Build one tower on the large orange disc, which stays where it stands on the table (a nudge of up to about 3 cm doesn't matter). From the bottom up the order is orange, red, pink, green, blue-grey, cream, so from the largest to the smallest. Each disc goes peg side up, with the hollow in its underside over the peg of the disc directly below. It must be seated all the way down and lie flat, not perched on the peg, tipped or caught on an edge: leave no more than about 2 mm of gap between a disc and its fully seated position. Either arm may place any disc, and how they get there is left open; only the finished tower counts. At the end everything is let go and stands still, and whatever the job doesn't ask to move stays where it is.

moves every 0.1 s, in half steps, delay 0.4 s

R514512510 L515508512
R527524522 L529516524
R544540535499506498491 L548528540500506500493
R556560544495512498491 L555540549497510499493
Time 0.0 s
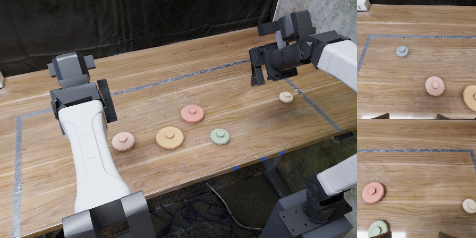C546 R562638418475569568594499535073 L445635373473568568594501535073

R552572539490512497500 L550552546495508498500
R550580540489514498496 L550564546490510497500
R552578541489514500492 L553566547490510497495
R556576546491516499500 L558566550491512499495
R542562534494512500505 L542554536494508500500
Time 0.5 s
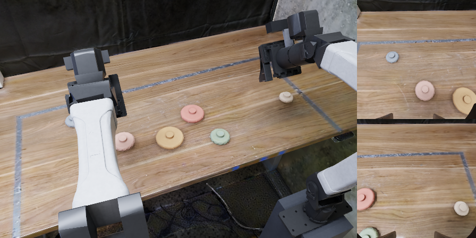C546 R569640424479567571596499529061 L453634380477565573596501529064

R541564532494512500492 L542554534494508500496
R543566534494512500492 L543554538494508500500
R557574542491516499500 L555562549492512501500
R544568529491514499500 L544556535491510499507
R543568527491514499500 L543550538494510500496
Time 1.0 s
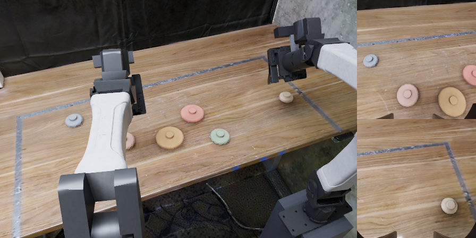C546 R579650432487570571598499518054 L464641389485566573598501519060

R547566532493516498500 L545540544498510501500
R561572540492520501500 L558542556498514501500
R550566529491516499500 L549536544498512501500
R543556527494516500500 L547534545498512501500
R538544529498516501500 L548534547500512500500
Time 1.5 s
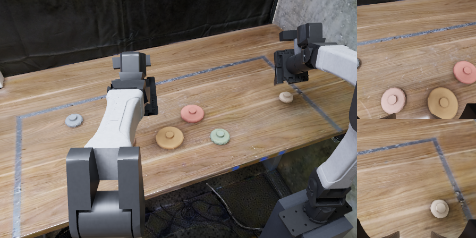C546 R587657440494571571600499510048 L473648396491568572599501511051

R542548536498518501500 L561538559500516500500
R535542528496516501500 L549536542497512499500
R525536517496514501500 L551540542496514499500
R514526510498512501500 L551538544497514499500
R512524511500512500500 L566542555498518501500
